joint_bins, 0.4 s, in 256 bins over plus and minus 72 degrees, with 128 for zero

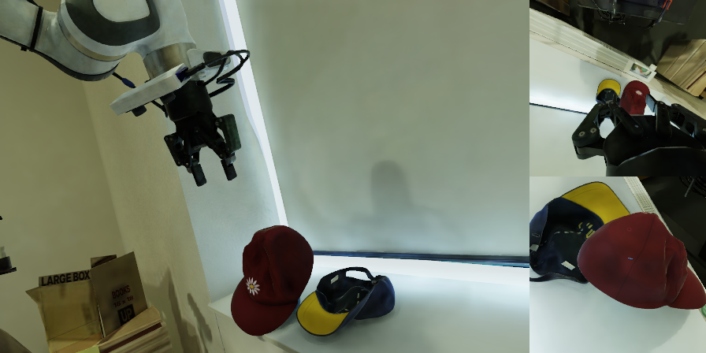R joints 0 -35 -11 -144 1 121 -18, 412 -67 370, 21 9 -97, -12 99 6, 66. Camera 45 -457 344, 79 61 2, 59 -76 -25

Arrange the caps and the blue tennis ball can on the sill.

130 146 138 129 140 150 157 186
